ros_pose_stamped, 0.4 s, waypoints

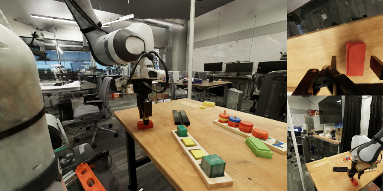R 349 42 36, 0 0 -100, 43 90 0, 57. Camera 63 -300 237, 63 75 -21, 76 -65 -3
pose: {position: {x: 0.3486, y: 0.0423, z: 0.0365}, orientation: {x: -0.223, y: -0.975, z: 0.001, w: 0.001}}
gripper: {position: 0.0567}

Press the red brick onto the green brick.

pose: {position: {x: 0.3570, y: 0.0455, z: 0.0163}, orientation: {x: -0.215, y: -0.977, z: 0.001, w: 0.000}}
gripper: {position: 0.0568}
